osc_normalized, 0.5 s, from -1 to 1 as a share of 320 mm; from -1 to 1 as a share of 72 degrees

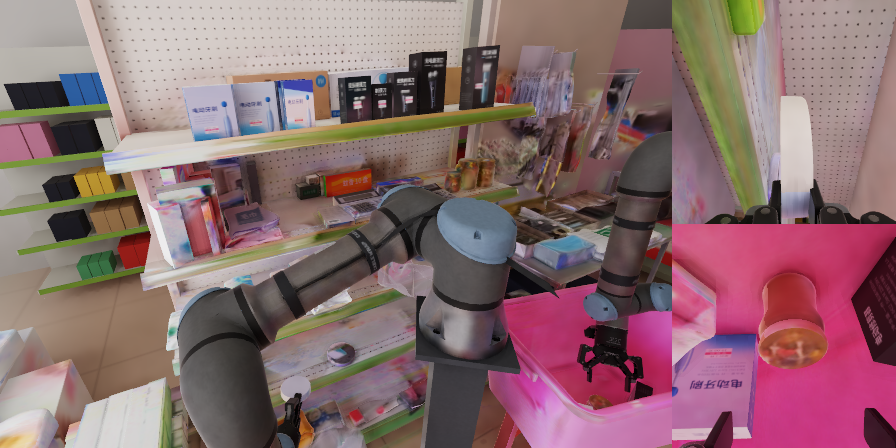R 315 -180 -732, -63 12 -76, -18 -98 0, 88. L 133 710 -775, 99 10 -14, 13 1 99, 21. Camera -504 397 146, 88 22 -43, 23 -97 -5

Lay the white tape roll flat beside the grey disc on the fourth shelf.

[0.002, 0.000, 0.001, 0.000, 0.000, 0.000, -1.00, 0.094, 0.016, -0.035, 0.000, 0.000, 0.000, 1.00]
